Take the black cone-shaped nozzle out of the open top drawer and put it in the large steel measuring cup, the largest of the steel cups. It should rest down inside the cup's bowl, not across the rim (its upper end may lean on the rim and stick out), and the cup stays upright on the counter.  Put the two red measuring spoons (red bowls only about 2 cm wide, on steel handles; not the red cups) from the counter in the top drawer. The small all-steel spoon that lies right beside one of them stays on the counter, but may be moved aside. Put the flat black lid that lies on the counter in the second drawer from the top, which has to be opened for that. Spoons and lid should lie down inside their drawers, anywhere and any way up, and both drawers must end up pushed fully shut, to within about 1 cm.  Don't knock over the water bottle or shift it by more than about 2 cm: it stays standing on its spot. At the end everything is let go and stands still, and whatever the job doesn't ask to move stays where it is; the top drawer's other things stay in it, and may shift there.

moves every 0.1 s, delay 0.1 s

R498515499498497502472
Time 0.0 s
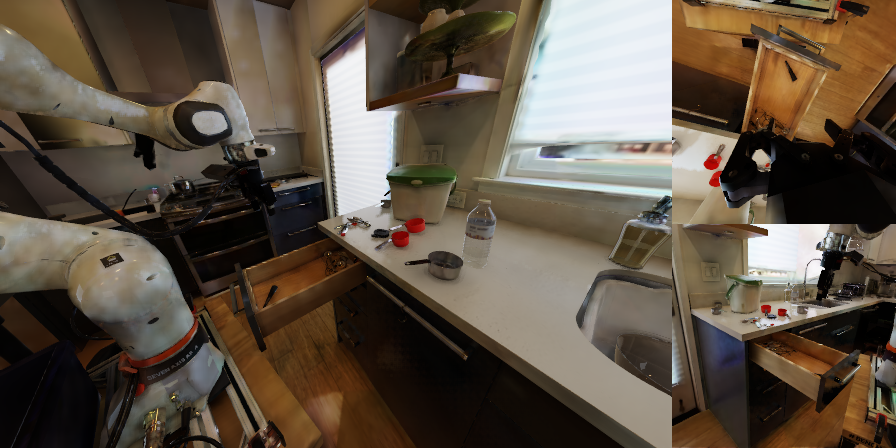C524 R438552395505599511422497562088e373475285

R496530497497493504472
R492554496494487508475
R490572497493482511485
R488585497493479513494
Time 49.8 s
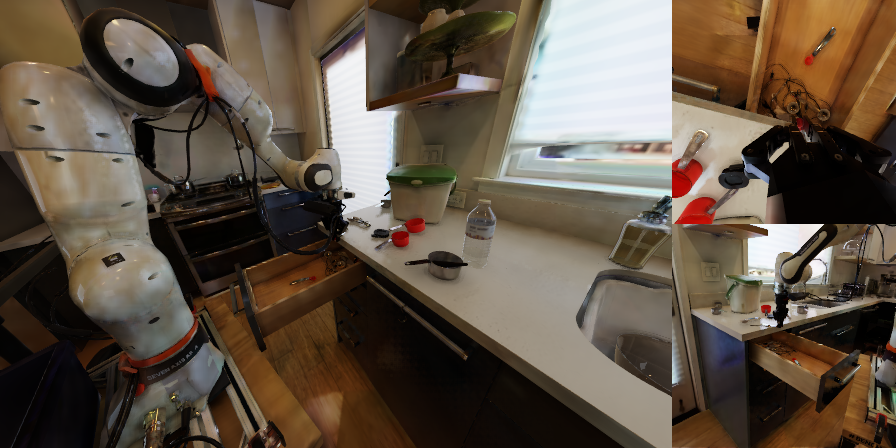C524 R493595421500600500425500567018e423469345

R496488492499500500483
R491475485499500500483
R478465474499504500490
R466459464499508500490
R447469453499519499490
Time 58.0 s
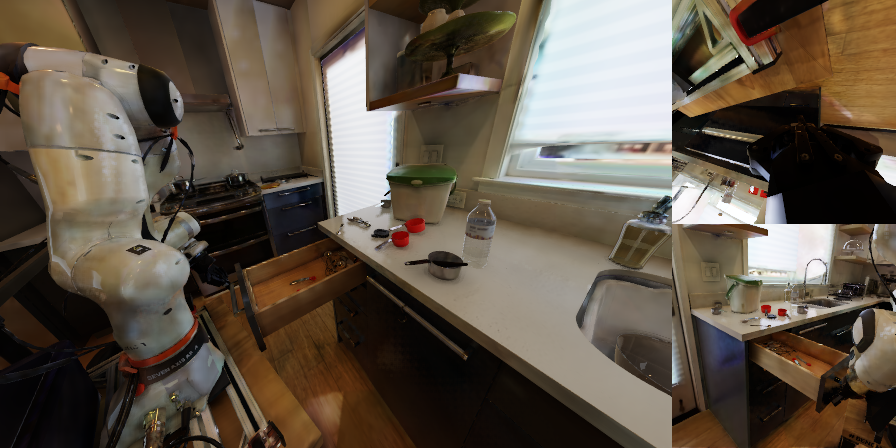C524 R386626394553584493469527591000e398470354

R498502500
hold
R502499500
R502498500
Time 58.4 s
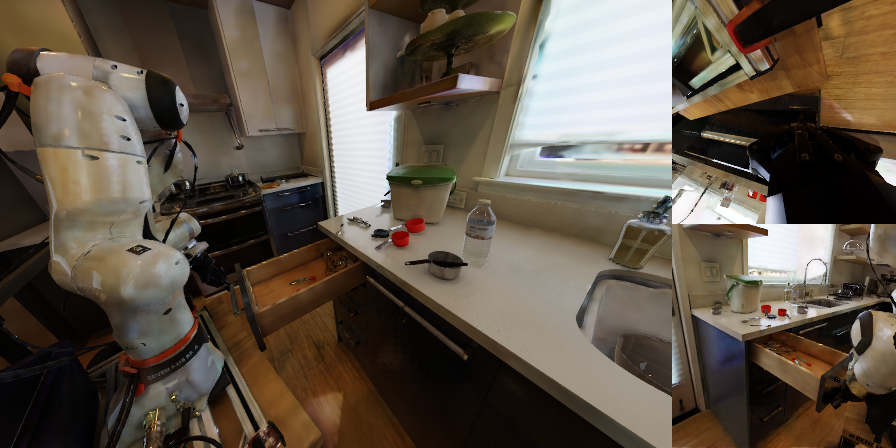C524 R385627394552585492470527591000e399471356

R502498500
R501498500
R501498500
R501498500
R501498500
R501498500
R501498500
R501498499
R501498499
hold
R500499498
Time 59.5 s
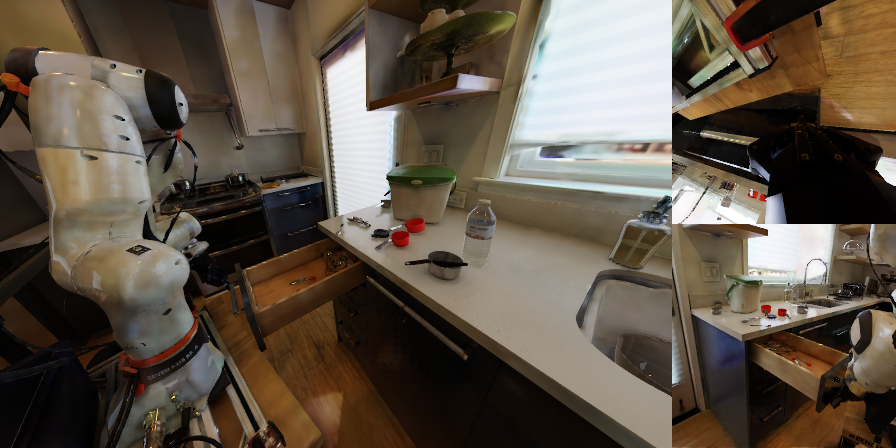C524 R385626394552585493470527592000e399471356

R500500498
hold
R507500503499498499500
R514500508498496499500
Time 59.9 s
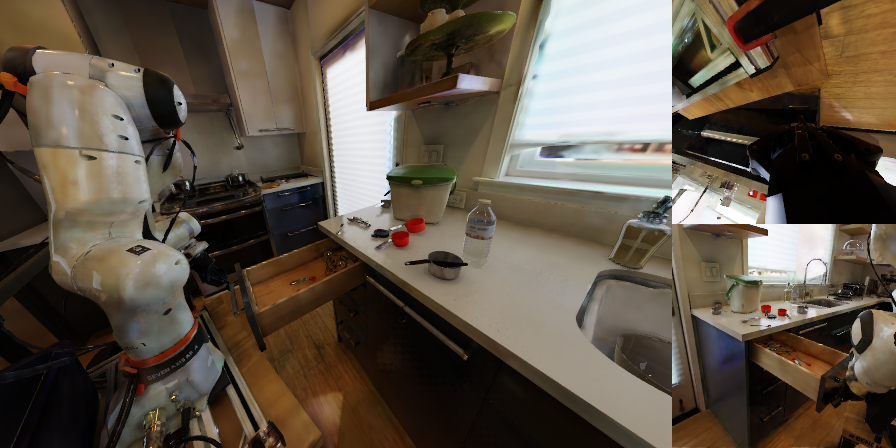C524 R386626394553585493470527591000e399471355

R521500512496494498500
R526500515495493497500
R527501516494492497500
R527501517494491496500
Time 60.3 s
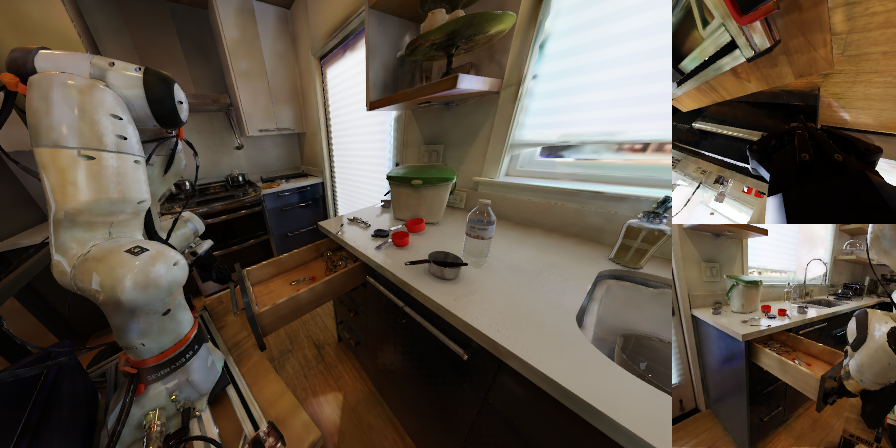C524 R390626397554584494465529589000e400471356

R527500519492488495500
R530500522491486493500
R540500528487480490500
R548501534484475488500
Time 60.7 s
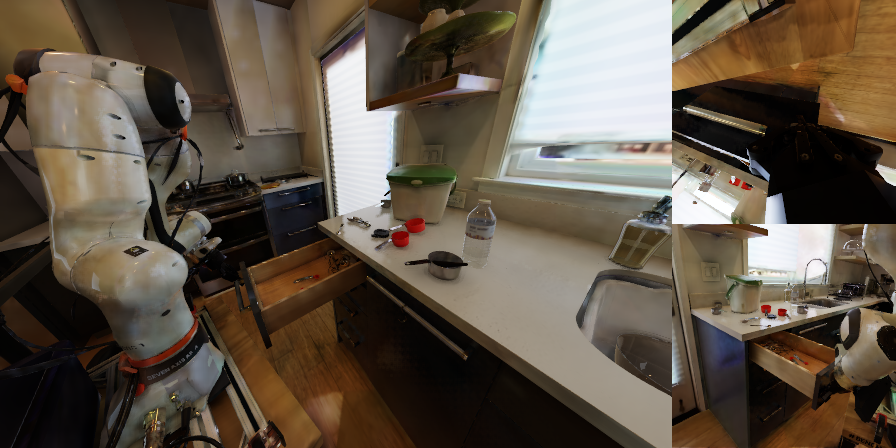C524 R397626400557582497455535582000e402471356

R562502543482474487500
R573503550482475487500
R582504555482475487500
R586504558482474487500
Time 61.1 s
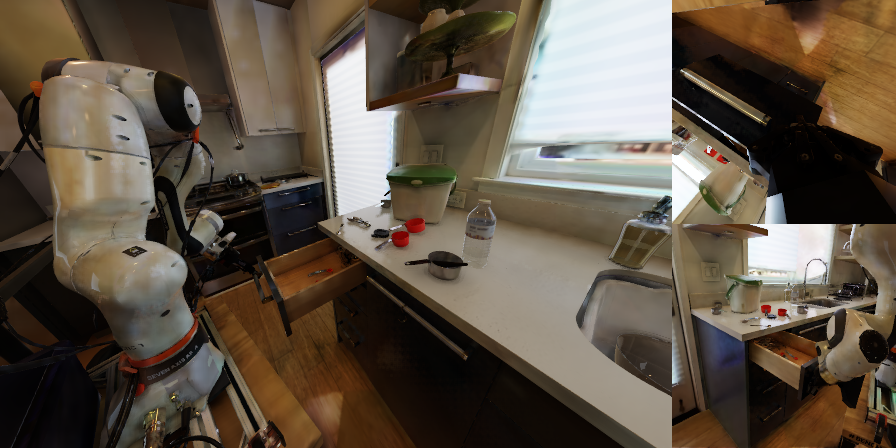C524 R413625410566575503440551561000e405473360

R587505558481472486500
R585505558480470485500
R584506557479469485500
R582508557479469485500
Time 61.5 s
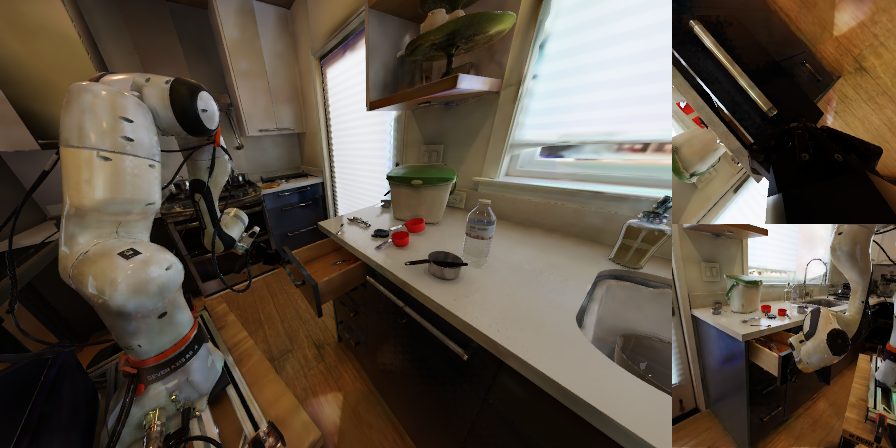C524 R437624426573567512433567532000e413476364

R581509556480470486500
R579510556481472488500
R572511551483475489500
R565511547485477491500
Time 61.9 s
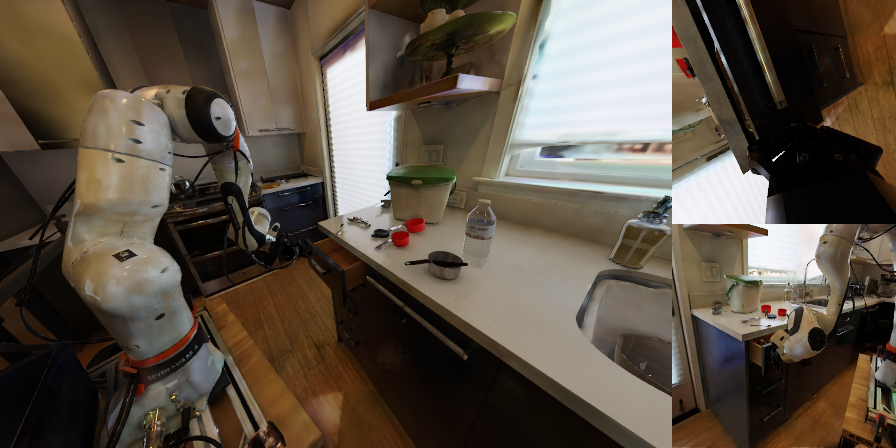C524 R460623440576560524439579499000e421481367

R553512540489484493500
R544513534492489496500
R535513529495494497500
R530512526497497498500
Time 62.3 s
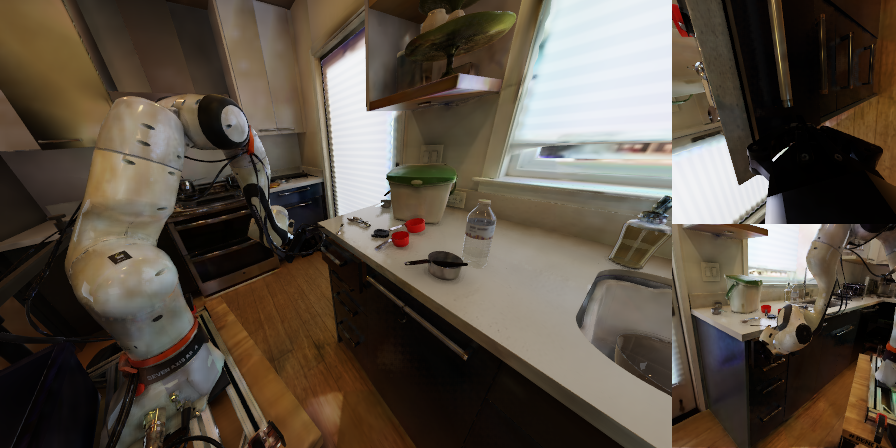C524 R475623450576557531446582481000e427485369

R528512523
R527512521
R528512520
R529511520
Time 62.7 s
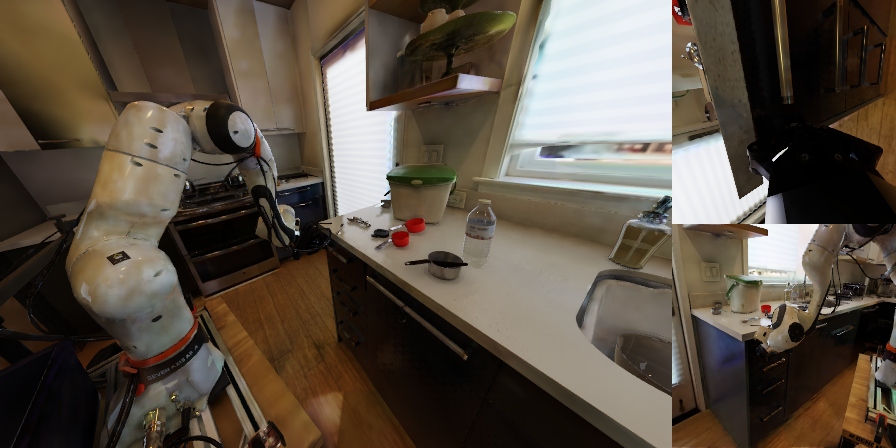C524 R480623454576557531447582480000e429487371

R525511517
R519511513
R519508512
R519507512
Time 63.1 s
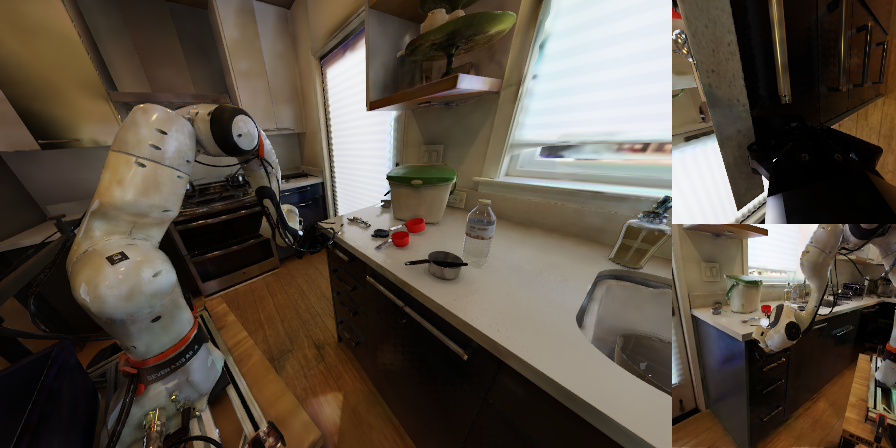C524 R482624456575558531446581479000e430489372

R520506511
R520506511
R520506511
R520506511
R499505496499500498500
R479505481498499498500
R478522462495499499500
R481537448493498500500
R499546446492499500533
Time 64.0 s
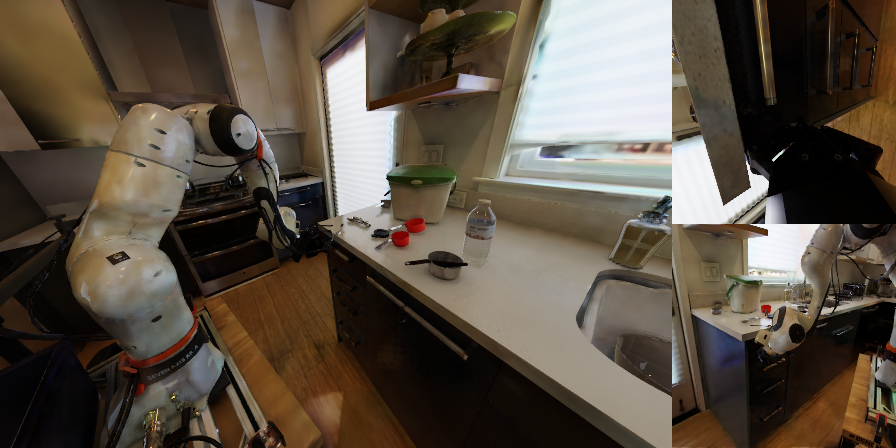C524 R477629451573561531445579474000e430489372

R515552450492499499533
R529552464493500499530
R536553477495500499521
R535545491497501499512
